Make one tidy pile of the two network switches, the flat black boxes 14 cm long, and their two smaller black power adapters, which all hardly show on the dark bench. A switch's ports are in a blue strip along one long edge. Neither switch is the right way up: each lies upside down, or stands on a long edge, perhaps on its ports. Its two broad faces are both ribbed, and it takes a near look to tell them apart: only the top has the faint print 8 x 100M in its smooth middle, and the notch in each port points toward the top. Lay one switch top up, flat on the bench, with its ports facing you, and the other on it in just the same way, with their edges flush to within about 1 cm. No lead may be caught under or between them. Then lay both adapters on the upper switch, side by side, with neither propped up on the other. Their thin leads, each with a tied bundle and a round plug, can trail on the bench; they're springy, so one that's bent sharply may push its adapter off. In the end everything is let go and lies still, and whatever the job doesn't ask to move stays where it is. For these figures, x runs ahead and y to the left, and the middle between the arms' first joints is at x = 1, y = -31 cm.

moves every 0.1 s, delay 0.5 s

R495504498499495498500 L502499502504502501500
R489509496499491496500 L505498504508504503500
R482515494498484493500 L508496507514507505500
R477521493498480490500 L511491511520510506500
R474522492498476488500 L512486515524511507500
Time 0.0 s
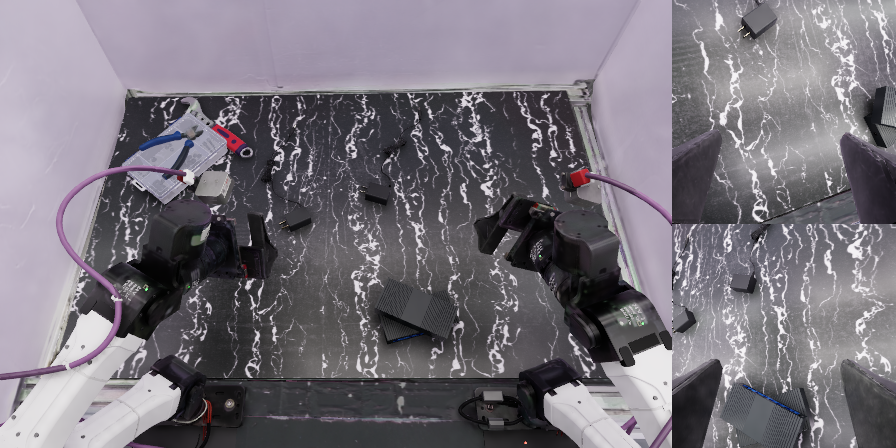C560 R557680352487544589593536496086 L456685349533564569594476477087

R472521492499475488500 L512482517527511507500
R471519493500474488500 L513480518528511507500
R471518493501474489500 L513479518529511507500
R471516494502474490500 L513478518529511507500
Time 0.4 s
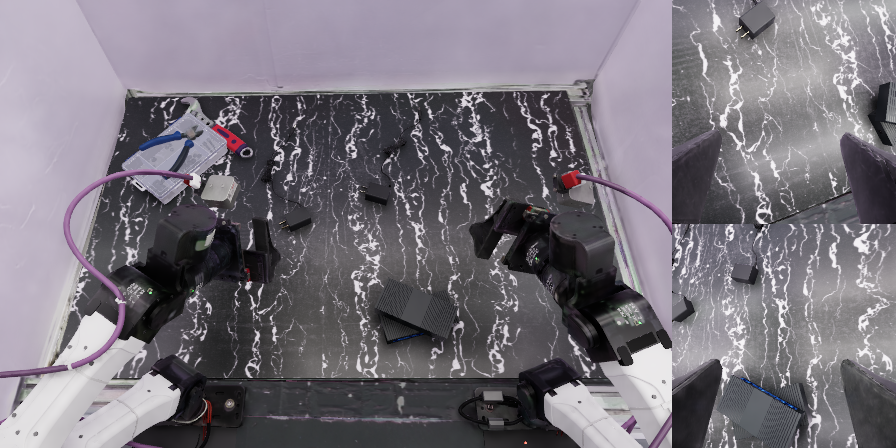C560 R555683350482546587594533502086 L458687349534562570594479473087

R471515494502474490500 L513477518529512507500
R470515495502473490500 L514477517529512506500
R470515495502473491500 L515476516530513506500
R470516494502473491500 L517475514530514506500
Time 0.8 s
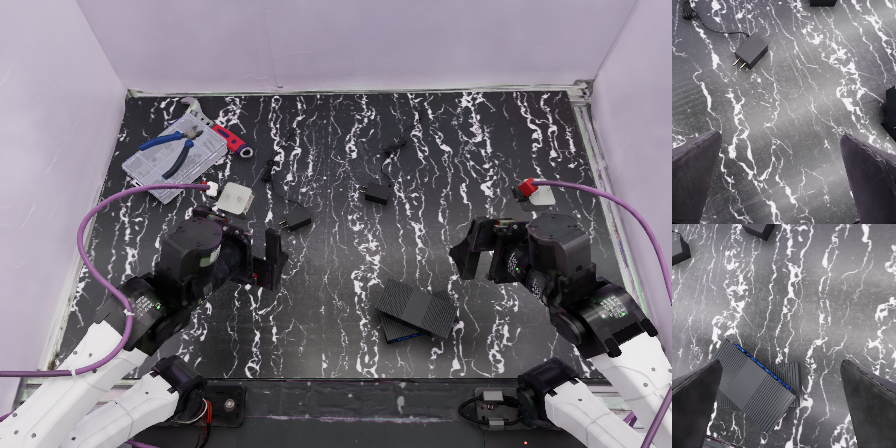C560 R547691347469554578595522522086 L462685351539551577591492459087

R470516493503473491500 L518473513530514506500
R470516493503473491500 L518472512529514505500
R470515493503473492500 L517473511528514505500
R471515494502474492500 L516476509525513504500
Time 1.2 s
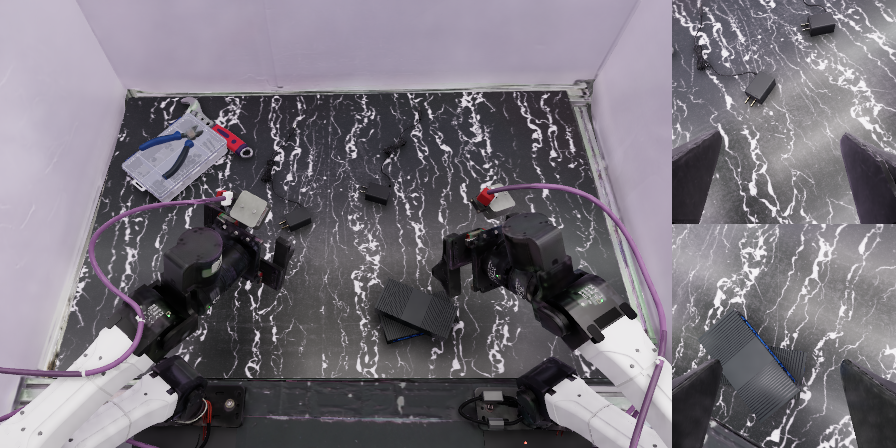C560 R539698343457561567589514544086 L465684355544537582586509450087

R473513495502475493500 L512478508522510503500
R477506497503480496500 L508480506518507502500
R479500499504483499500 L506482503513505500500
R479494501505485500500 L503483502510503499500
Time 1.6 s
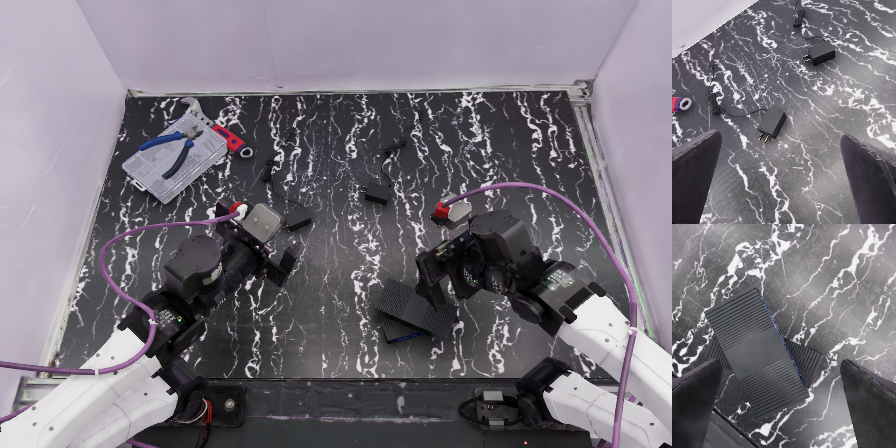C560 R531707339450569552576507565086 L470681357552522582578526443087

R479493502505486501500 L501488502507502499500
R481493503504487501500 L500491502505502500500
R484491504505490502500 L500493502504501500500
R485490503504491502500 L500495501503501500500
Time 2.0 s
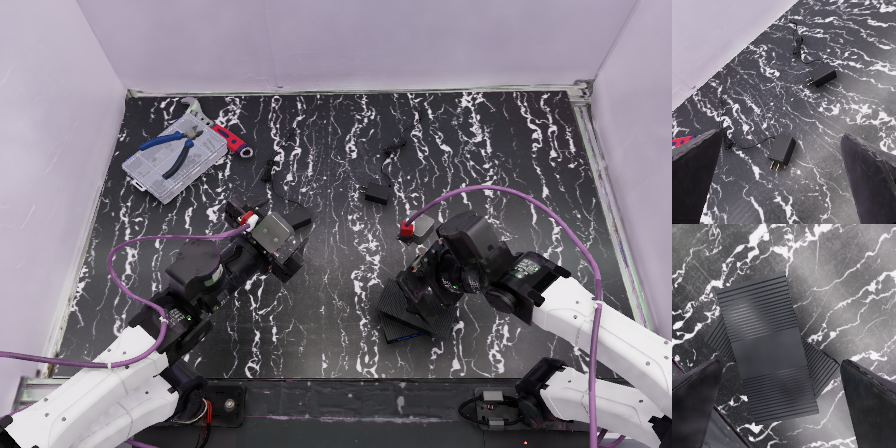C560 R526715336448577537561503579086 L474678358559513580572538441087

R484490502504491503500 L501496500
R483491502504490502500 L501498500
R484493502503491502500
R486491503504493503500
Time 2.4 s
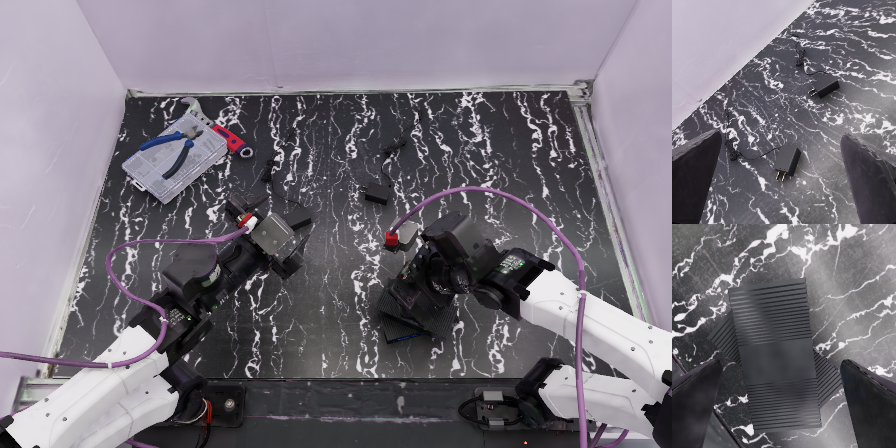C560 R523718334448579531553501585086 L474676358560509579571540442087

R488489504504495504500
R489487504504496504500
R489487504504496504500
R490487504504496504500
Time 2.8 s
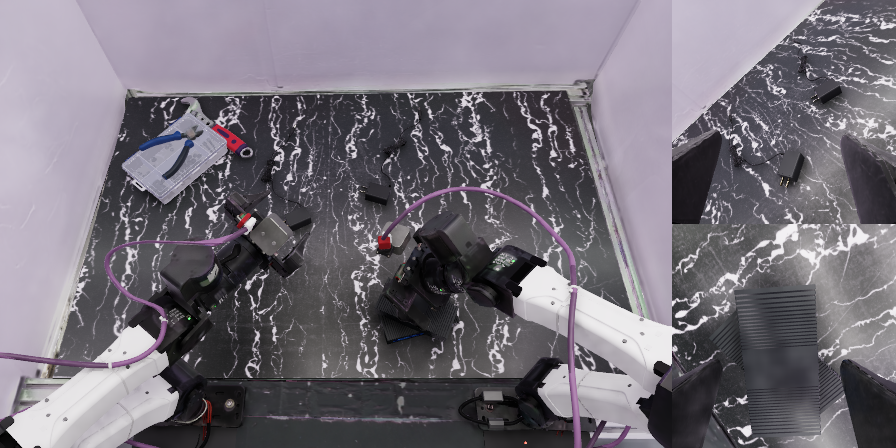C560 R521719334448581528547500588086 L475674358561506579570542442087

R490488504503497504500
R492490504503498504500
R494493502502498503500
R497497501
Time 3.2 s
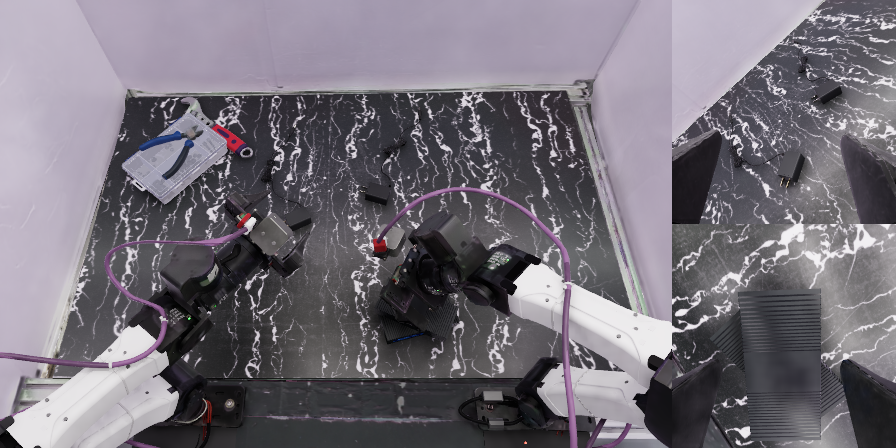C560 R521720333448581526545500589086 L475674358561506579570542442087

R499498500
hold
hold
hold
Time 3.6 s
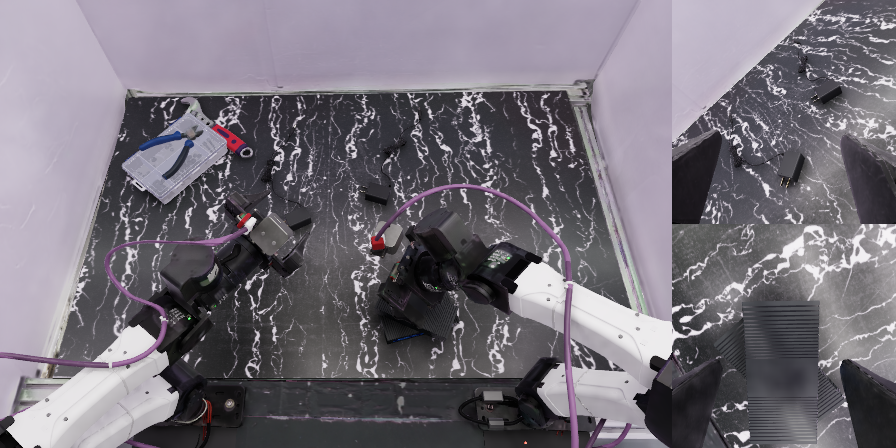C560 R519717334445579527543499590086 L475674358561506579570542442087

hold
R499511500
R498521500500501500500
R499524500
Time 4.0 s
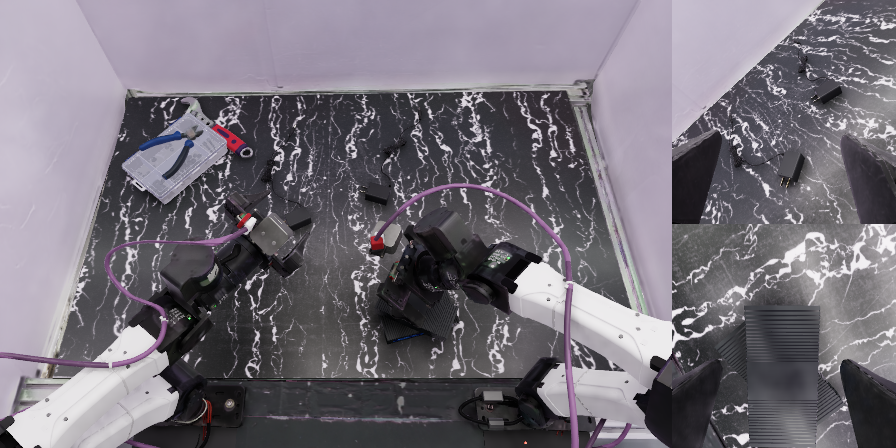C560 R518717334444578527542499591086 L475674358561506579570542442087

R502531498498502498500
R503530498498502498500
R503528498499502498500
R504526498499502498500
R504522498498503498500
R505520499498503498500
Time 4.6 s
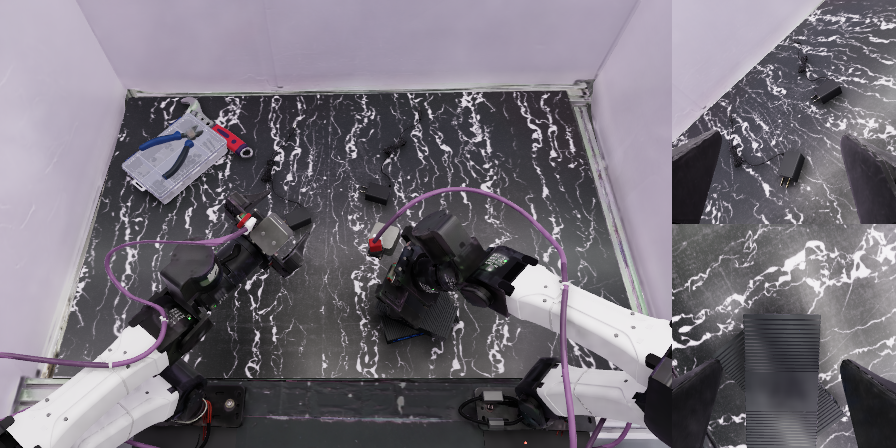C560 R517719335442577528541498591086 L475674358561506579570542442087

R506520498498503498500
R507522497498503497500
R507523497498503497500
R507520497498503497500
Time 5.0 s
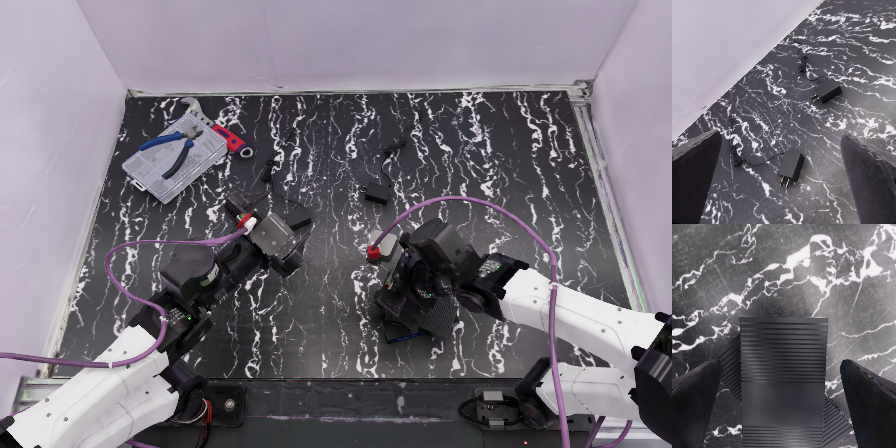C560 R516724335442577527540498591086 L475674358561507579570542442087

R507516497498503497500
R507513497498503497500
R507513497498503497500
R508513497497503497500
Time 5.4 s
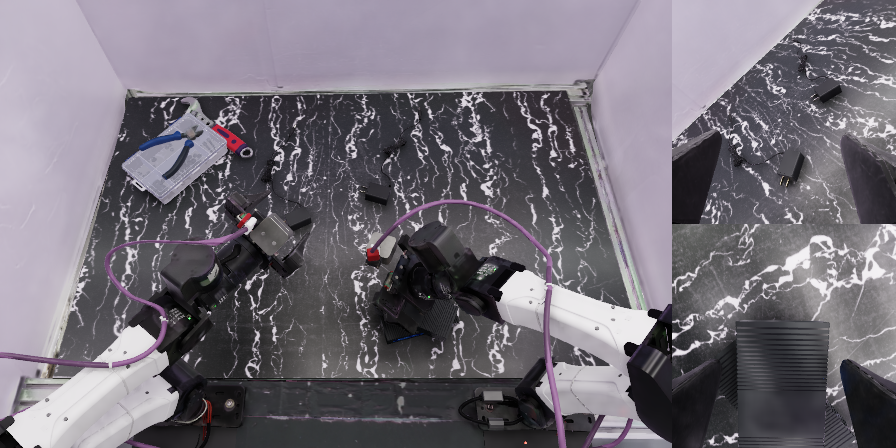C560 R516726335441576528540498591086 L475675358561507579570542442087

R508513496497503497500
R508512496497503497460
R506509498498503498460
R503504500499502499460
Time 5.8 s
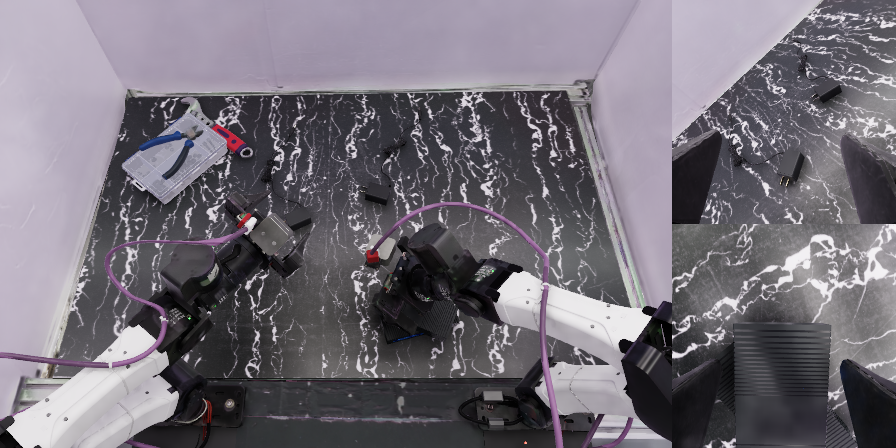C560 R515728336441576528540498591086 L475675358561507579570542442087

R502503499499501499460
R502503499499500499460
R502503498499500499460
R502503498
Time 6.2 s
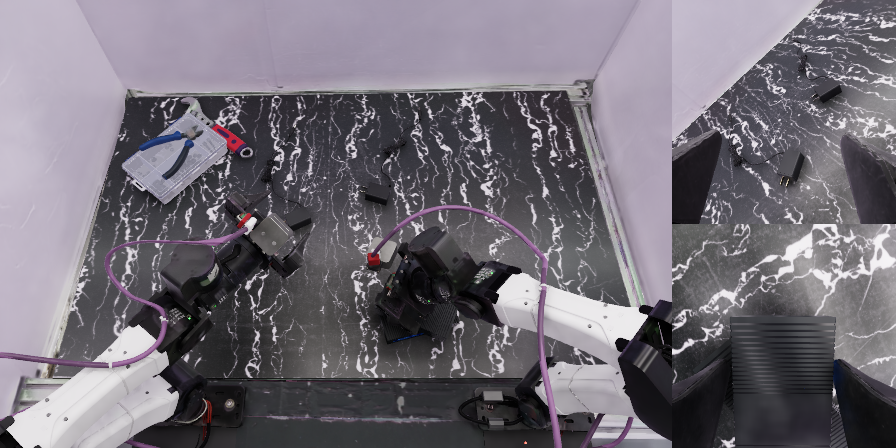C560 R517730335443577528542498591070 L475675358561507579570542442087

R501503498
R501503499
R501503499
R501488499 L507506493500503500500
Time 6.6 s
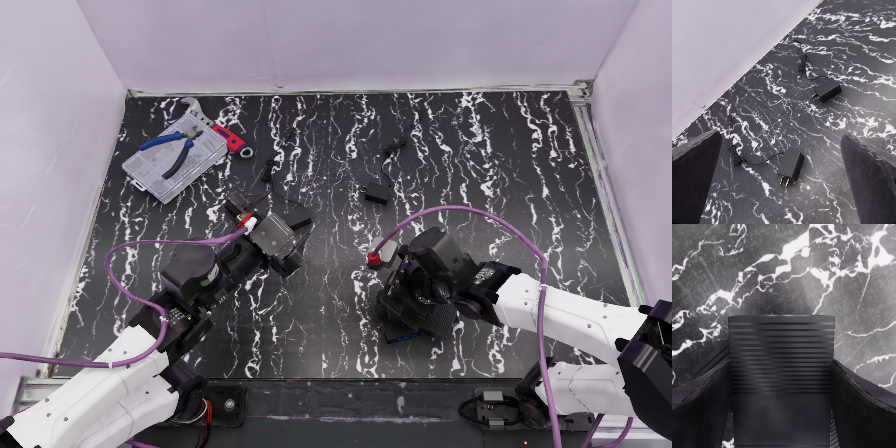C560 R517730335443577529543498590065 L475675358561507579570542442087

R501474498 L515512486500507500500
R498464501493503499490 L525519478500512500500
R494454504489506501490 L531522472501515499500
R491457507491506503490 L525511478503512497500
R491470506486508503490 L523506481504511496500
R493484502481510502490 L523504482504510496500
R490487503476512502490 L519501485504508496500
R486482506476513504490 L513498489503506497500
R484479507476514506490 L505492496503502496500
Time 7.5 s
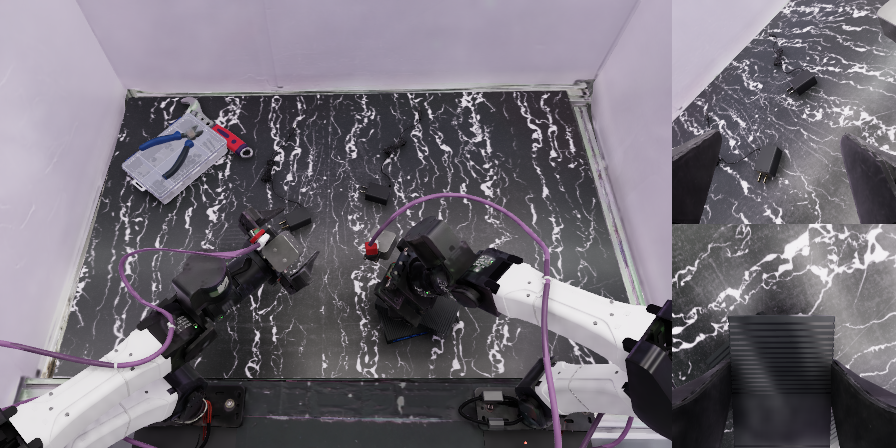C560 R516723335446580526546503589065 L480683353568511573563542435087

R484478506476514506490 L503491498503502496500
R484479504475514506490 L503492498503501497500
R484479503475514506490 L503493498502501497500
R484479503475514506490 L502495498
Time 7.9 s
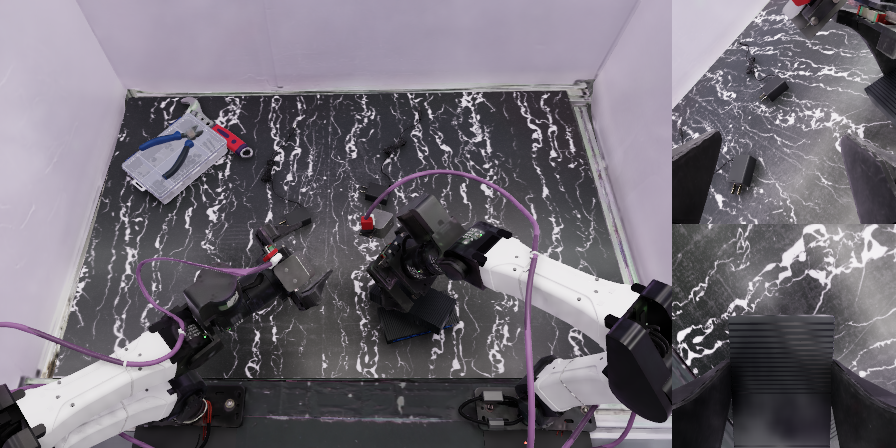C560 R514722338449585517556517581065 L486687348574511566557542429087

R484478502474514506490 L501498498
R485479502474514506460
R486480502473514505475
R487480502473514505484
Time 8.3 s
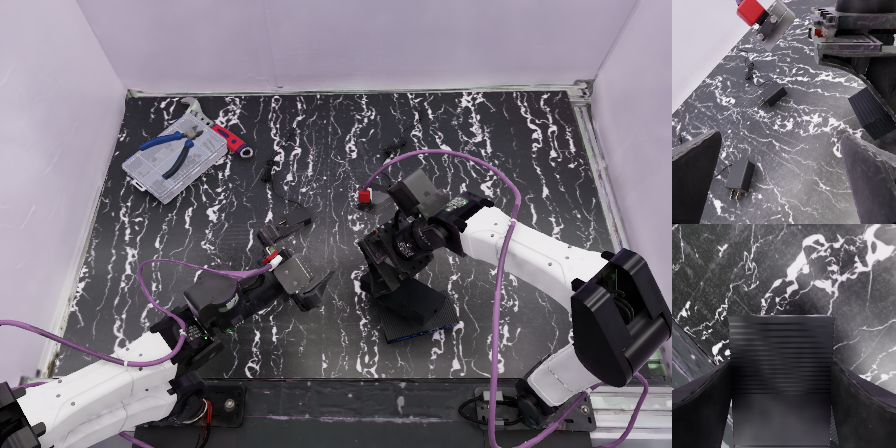C560 R510720341450586506567535566065 L487686347575508566557542429087

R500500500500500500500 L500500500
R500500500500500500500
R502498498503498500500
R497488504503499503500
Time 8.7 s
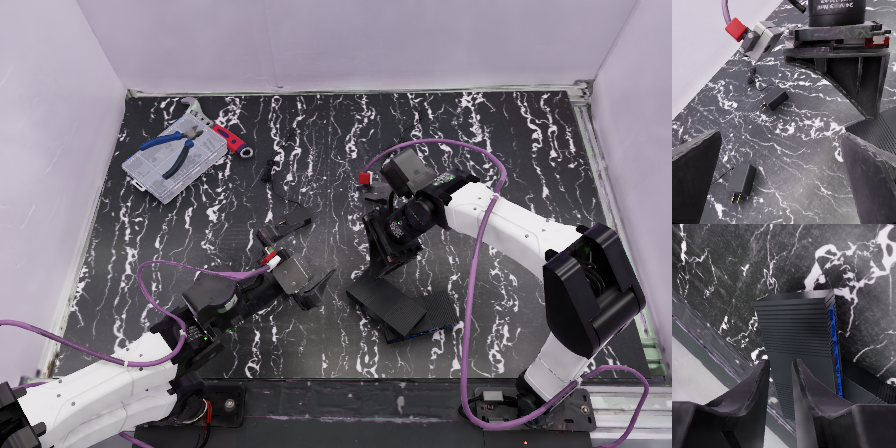C560 R506718344447585494574549546008 L487685347575506566558542430087

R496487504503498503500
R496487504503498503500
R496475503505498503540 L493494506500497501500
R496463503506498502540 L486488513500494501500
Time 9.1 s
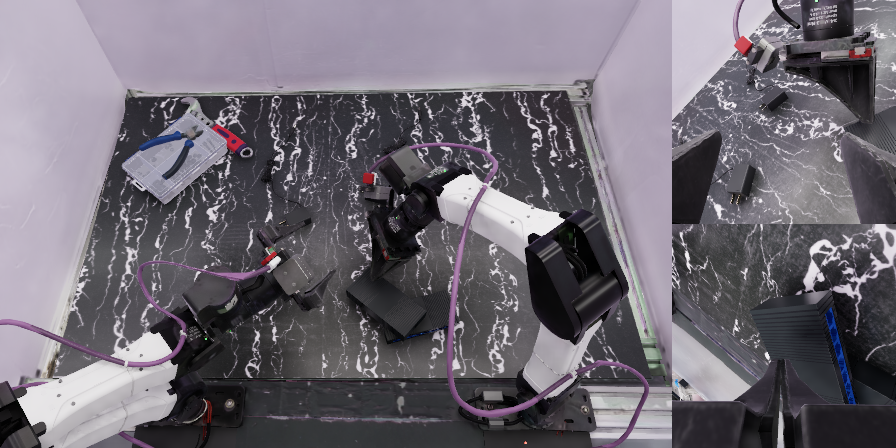C560 R505721345448585488578553534000 L487685347575506565557542430087

R497463501511496501540 L479481521501490501500
R499468497515494500540 L476476524501489501500
R501476493516493499540 L480474522501491501500
R503483494517493498530 L483476518501493501500
R504491495516493497509 L487481514501494502500
R504496497515494497500 L490484511501496502500
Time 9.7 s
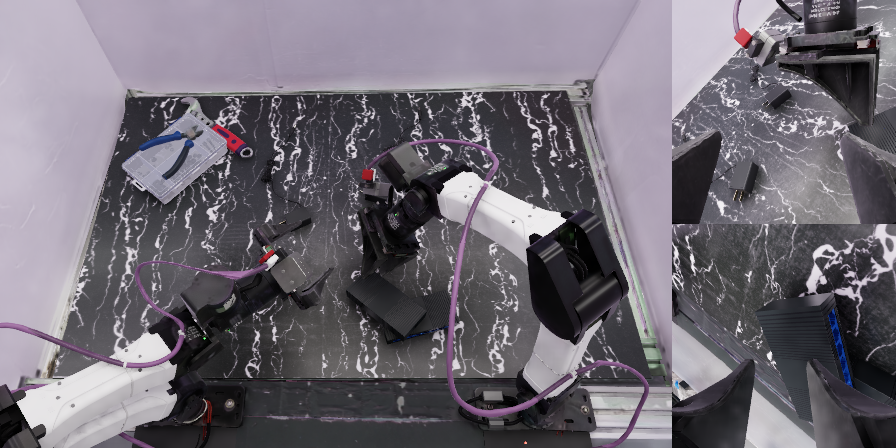C560 R504718346447584490578552535040 L485685349573507568560541431087

R502495500515494498500 L491485510501496502500
R501492502513495500500 L492486509501497502500
R500491503518493500500 L495488506
R499491501522492499500 L498491504
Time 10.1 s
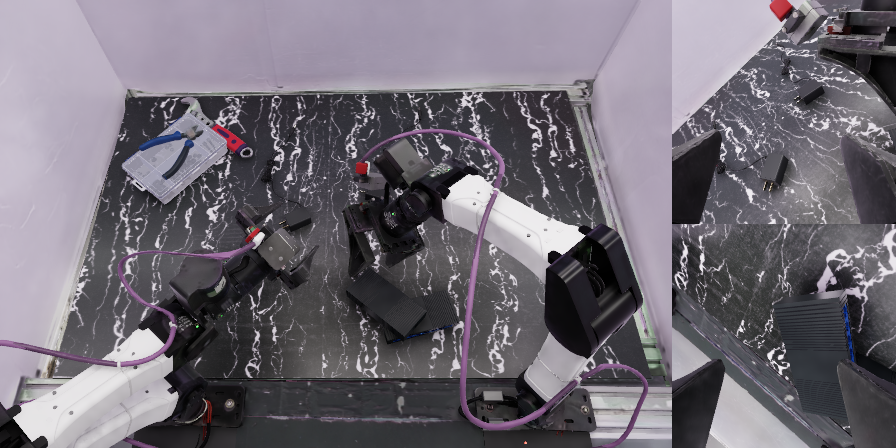C560 R504713345449586499577546545084 L478679356565505575567542439087

R499492500527490498500 L500492503
R498491501529489498500 L500492503
R498491505530490498500 L500492503
R498491508530491498500 L499492502
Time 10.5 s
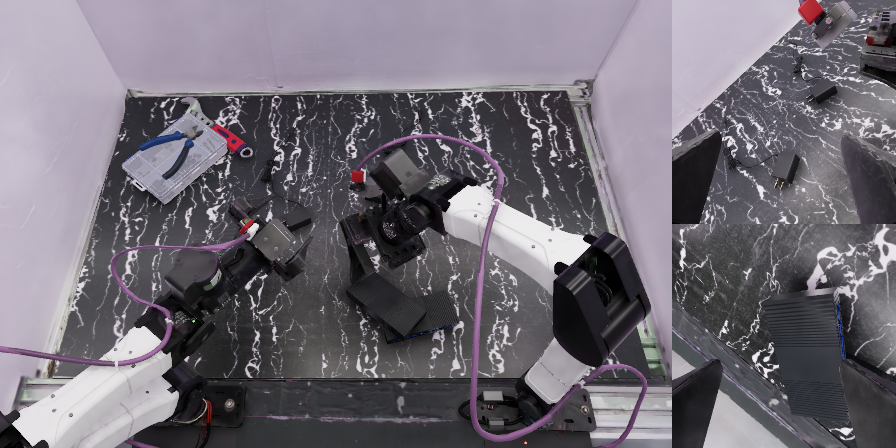C560 R504714344453588505577539551086 L476677358562505578570542441087

R497490509528492498500 L499496502
R497489510525493499500
R497487511519496500500
R498487511513498501500
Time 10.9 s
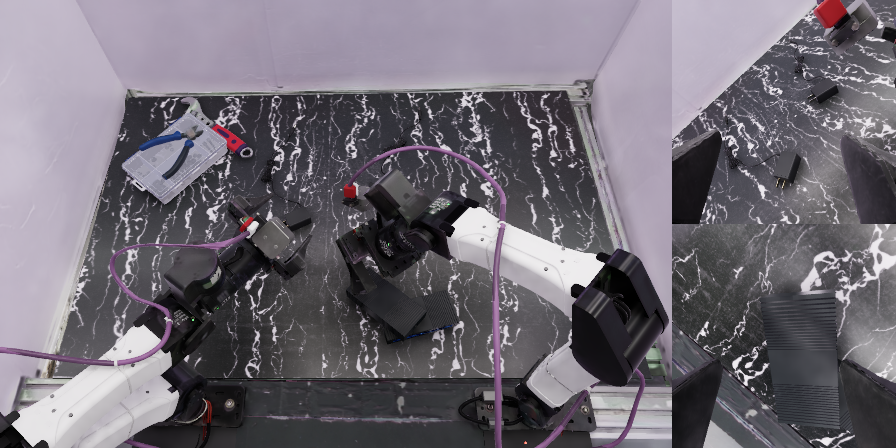C560 R504716341455588517572525564086 L476676358562506578570542441087

R499487510509499502500
R499488508507498502500
R499489506506498502500
R499489505506498502500
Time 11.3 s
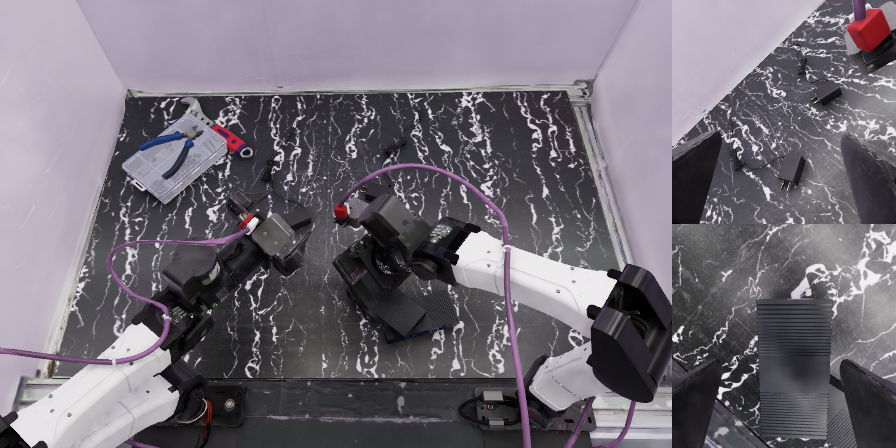C560 R504717340457585530567508574086 L476675359562506578569543442087

R499490504505499502500
R499493503504499502500
R500497501
hold
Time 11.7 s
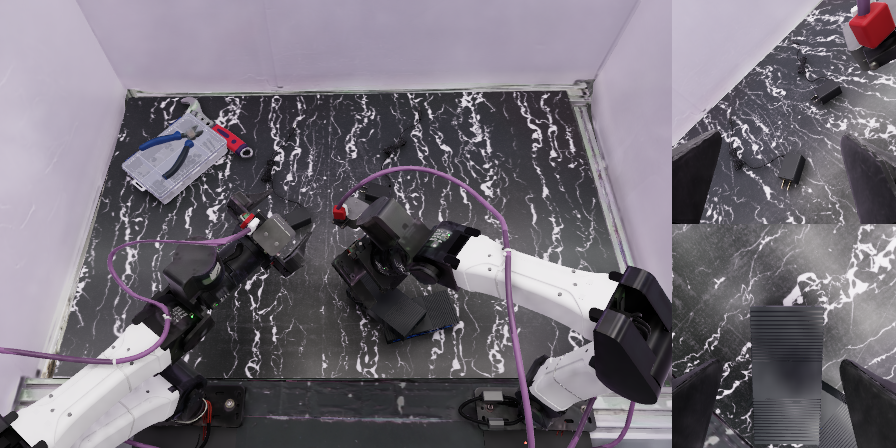C560 R504717342457583534567504574086 L476675359562506578569543442087

R500502499
hold
hold
R500512497498501499500
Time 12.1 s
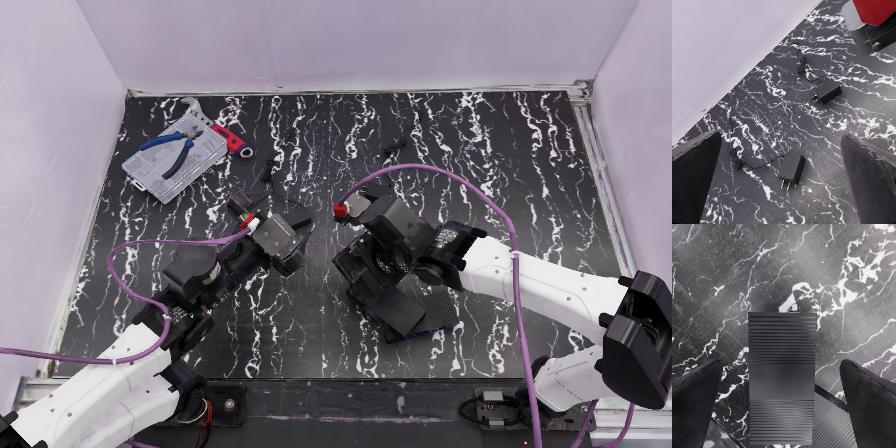C560 R504713343455581538566501575086 L476675359562506578569543442087

R501523495497502497500
R502532494497502497500
R500533496497503498500
R499531498497503499500
R497520500498503500500
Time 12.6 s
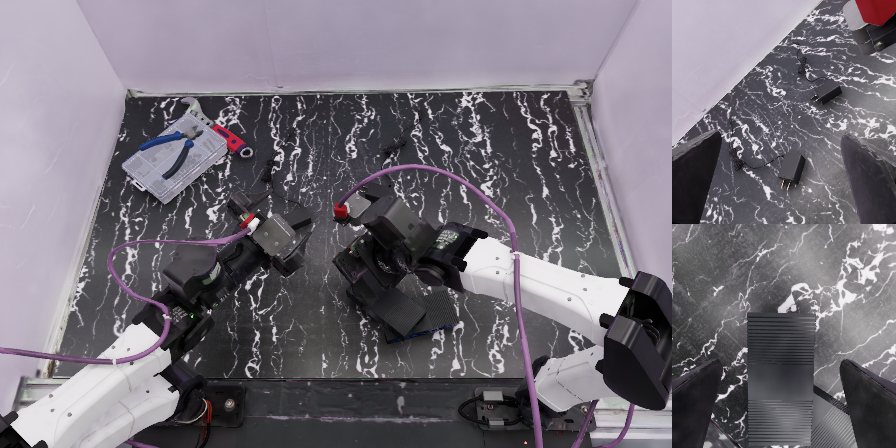C560 R504714343455580538565501576086 L476675359562506578569543442087

R496516501
R496514501
R497516500
R498517499498502500500
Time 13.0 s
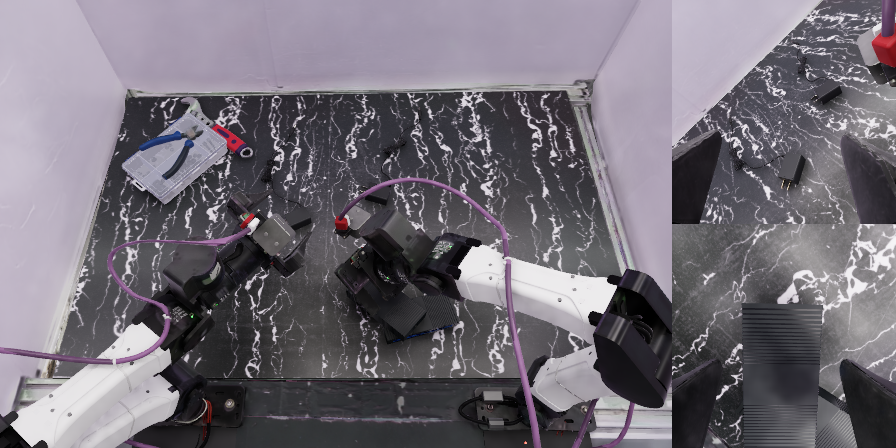C560 R506722341457583537565500576086 L476675359562506578569543442087

R498514499498502500500
R498513499
R498513499498502500500
R499515498498502500500
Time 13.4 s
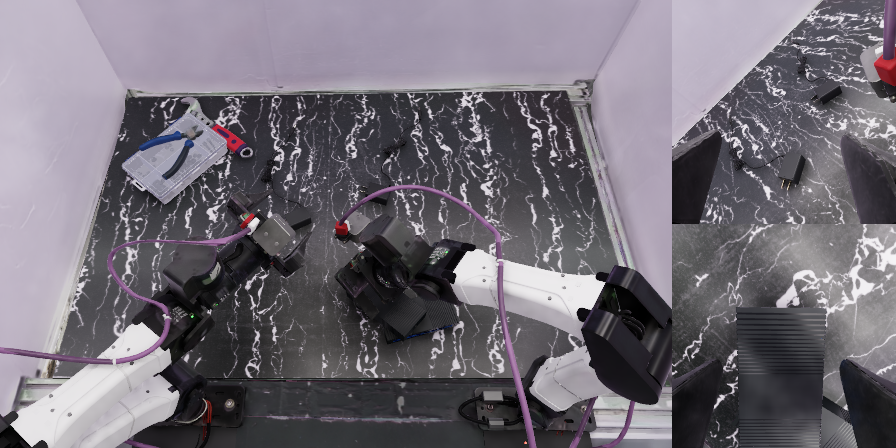C560 R505726341457582538566500575086 L476675359562506578569543442087

R499513498498502499500
R499510498498502499500
R498507499498502499500
R499506499498502500500
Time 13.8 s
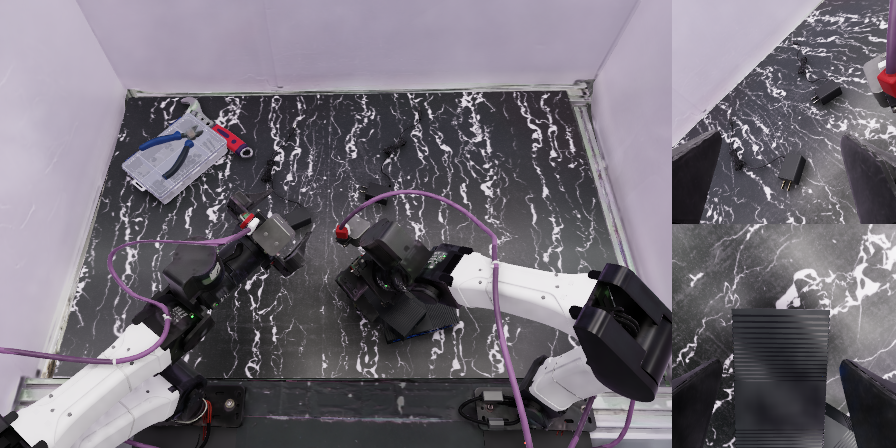C560 R505728341457582538566500575086 L476675359562506578569543442087

R499506499497503500500
R500505499498502500500
R500504499
R500501500499501500460
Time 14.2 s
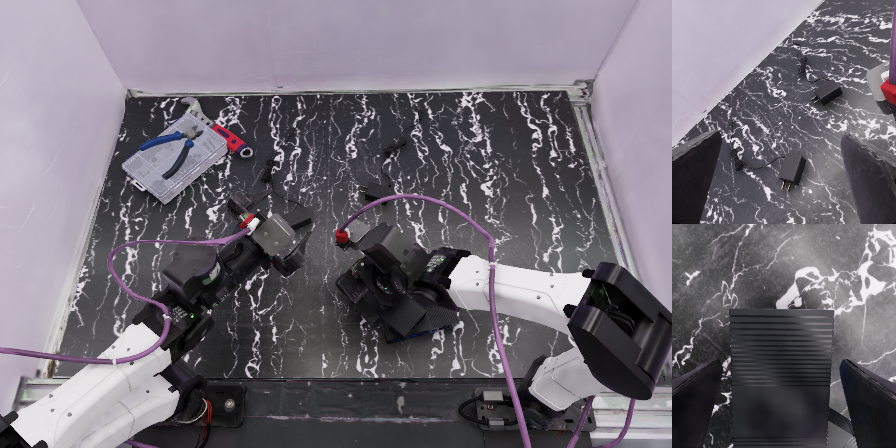C560 R505730341457582538565500576086 L476675359562506578569543442087

R500501500499500500460
R500501499499500499460
R500501499500500499460
R500500500500500499460
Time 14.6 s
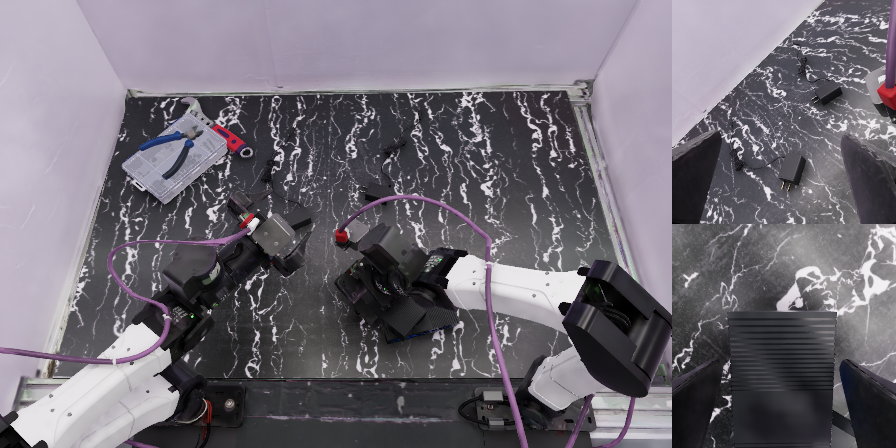C560 R505732341458583537567501574086 L476675359562506578569543442087

R500500500500500499460
R500486500 L505506490499503500500
R500472500 L509512481499507500500
R498462502494503501490 L515519470500511500500
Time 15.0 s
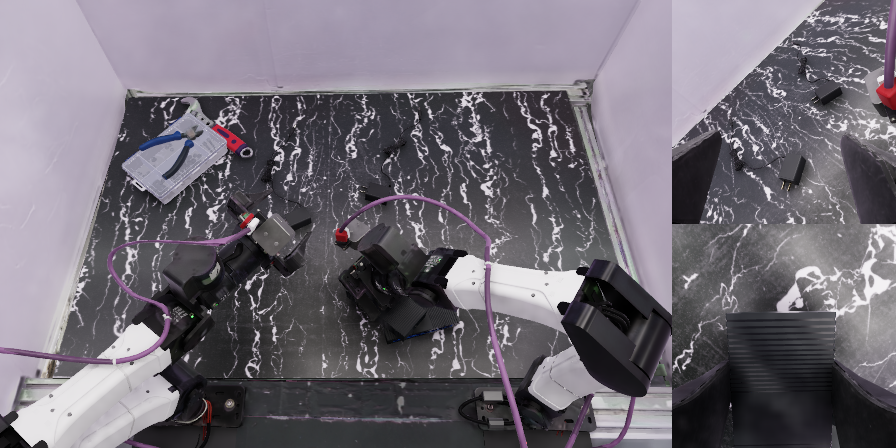C560 R505732341458583537567501574065 L476675359562506578569543442087

R495454505490506504490 L519529462499515501500
R496462504490506505490 L517529468498513502500
R500475503485508504490 L516526472498512502500
R502488500480509503490 L515524473498511501500
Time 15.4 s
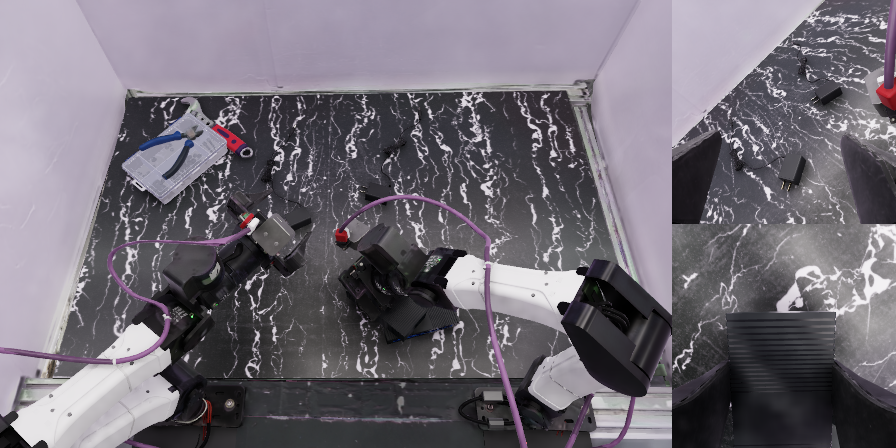C560 R505732340459583537567501574065 L476675359562505578569543442087

R500492501476511504490 L512522478498509501500
R496490502475512506490 L508518484498506501500
R495488501475513507490 L503511493499503501500
R493486500474513508490 L502510494
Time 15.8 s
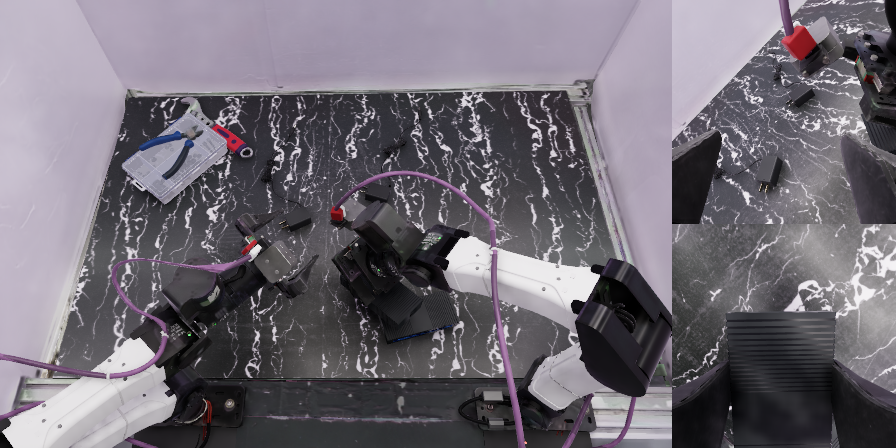C560 R502720343458584535570507571065 L480679350571504571562543435087

R493485499474513508490 L501511495
R493485499473513508490 L502511495
R493485499473513508490 L502510496
R493484499473513509490 L502506497
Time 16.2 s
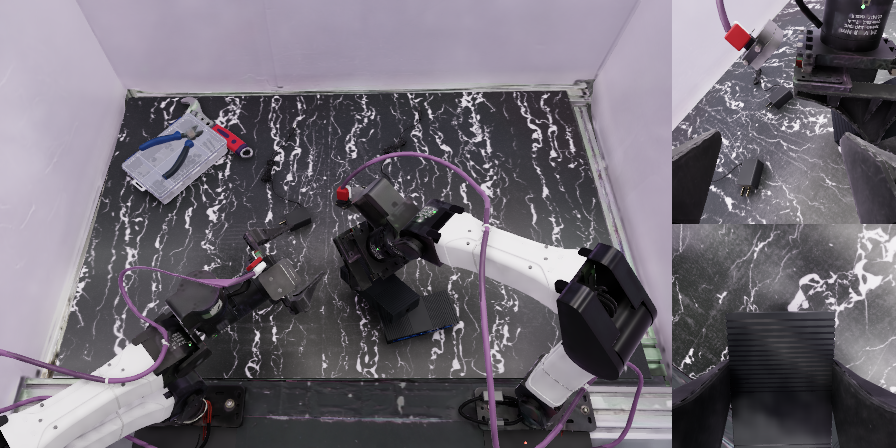C560 R502720345459589522578521559065 L483682345576505565557543431087

R493484498472513509490 L502502497
R493483497472513509490 L501501498
R492481498472513509490
R492480498472513509490
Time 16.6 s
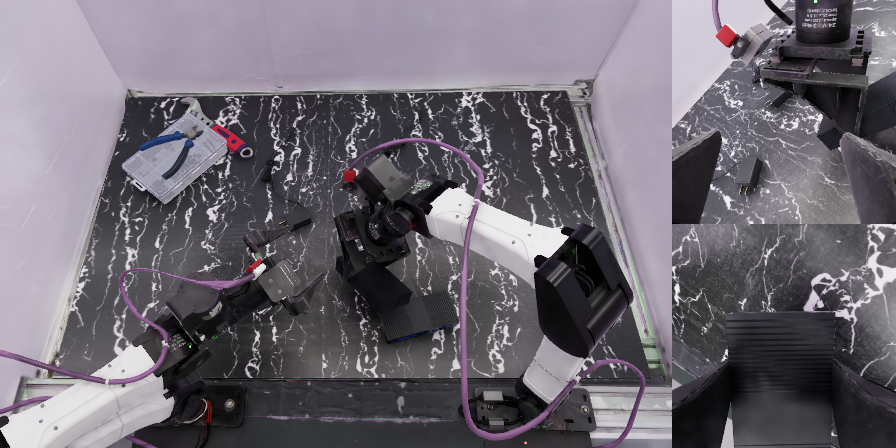C560 R500719348456590508583537541065 L483683344576505565557543430087

R492479498472513510490
R492479498471513510490
R493479498471513510490
R492477499471513510490
